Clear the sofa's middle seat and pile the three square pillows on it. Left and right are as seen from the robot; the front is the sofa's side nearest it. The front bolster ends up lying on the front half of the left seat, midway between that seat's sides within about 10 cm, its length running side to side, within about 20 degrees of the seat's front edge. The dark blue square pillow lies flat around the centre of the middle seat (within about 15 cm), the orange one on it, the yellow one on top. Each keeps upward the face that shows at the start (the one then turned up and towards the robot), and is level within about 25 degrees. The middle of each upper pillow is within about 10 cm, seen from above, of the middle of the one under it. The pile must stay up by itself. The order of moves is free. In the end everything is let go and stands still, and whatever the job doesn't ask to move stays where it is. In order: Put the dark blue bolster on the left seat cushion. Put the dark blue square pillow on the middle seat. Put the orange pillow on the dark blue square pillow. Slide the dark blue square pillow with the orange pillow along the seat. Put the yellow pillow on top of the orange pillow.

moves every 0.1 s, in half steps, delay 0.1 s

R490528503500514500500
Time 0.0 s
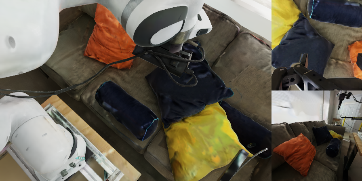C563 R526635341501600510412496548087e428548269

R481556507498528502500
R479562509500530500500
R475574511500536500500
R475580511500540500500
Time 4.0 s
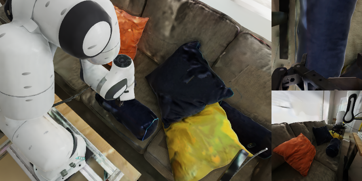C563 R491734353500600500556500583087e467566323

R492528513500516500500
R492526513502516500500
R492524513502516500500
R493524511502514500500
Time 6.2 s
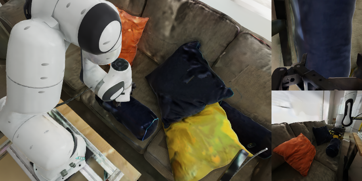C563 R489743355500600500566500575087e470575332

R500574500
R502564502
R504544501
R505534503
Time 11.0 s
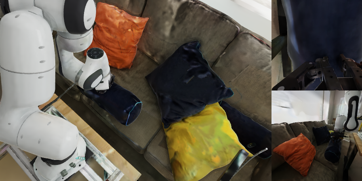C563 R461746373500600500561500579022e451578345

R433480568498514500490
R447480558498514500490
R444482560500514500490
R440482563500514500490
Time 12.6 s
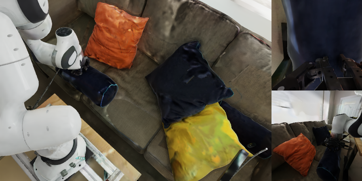C563 R424745400499600500561500579022e419582348

R425490571498514500490
R436488563500512500490
R432488566500512498490
R430490566500512498490
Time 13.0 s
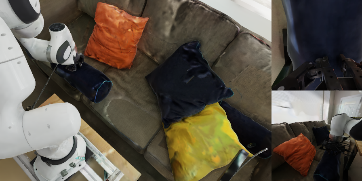C563 R415745407499600500562500579022e413584348

R421488572500512498490
R434488564500512500490
R432488564500512500490
R430488566498512498490
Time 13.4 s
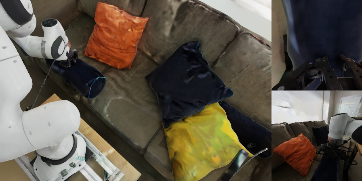C563 R405746414499600500562500578022e407587348

R423488573498512498490
R436486563500510498490
R430486566500508498490
R428488566499508496490
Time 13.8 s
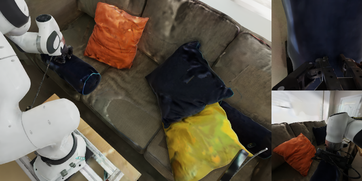C563 R396746421498600500563501578022e402591348

R421486573499510496490
R434486564499510496490
R430486564499510496490
R428488566499508496490
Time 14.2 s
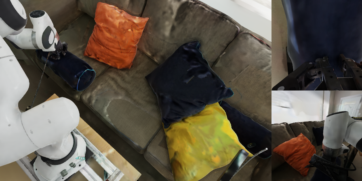C563 R386746428498600500563501578022e399596349

R421486573499508496490
R434486564499508496490
R430486566499510494490
R426486567499510494490
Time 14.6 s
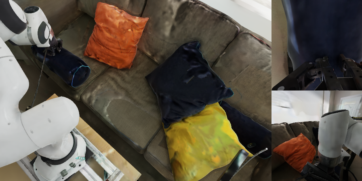C563 R377746435497600500563502578022e396602350

R415486574501508494490
R428484562501508494490
R426496563501508494490
R428506562501508494490
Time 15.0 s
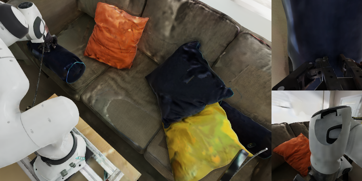C563 R368746442497600499563502578022e393610351

R432510562501508494490
R445524552501508494490
R457532540501508496490
R470534530501508496490
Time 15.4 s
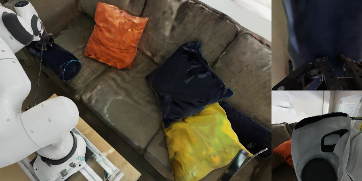C563 R361750448498600499563502578022e392620353

R477518525501508496490
R481510523501508496490
R483500521501508496490e491540495
R482496519501508496490e491534493
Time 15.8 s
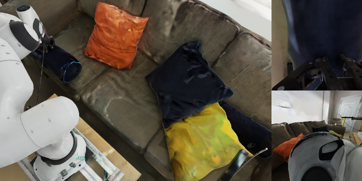C563 R360757450498600499563502578022e393629353

R482496515501508496490
R475498510500508498490
R473498506500508500490
R473504506500510500490
